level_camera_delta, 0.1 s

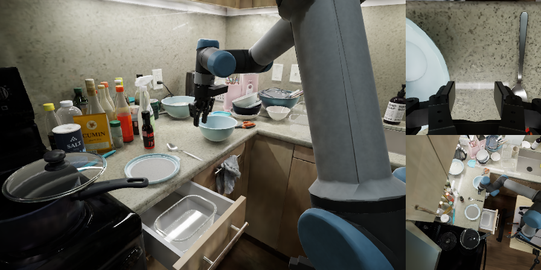R -10 298 841, -10 99 8, -62 0 -78, 42. Camera 420, 0 39 92, 100 0 0

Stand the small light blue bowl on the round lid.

R512498530495500501501
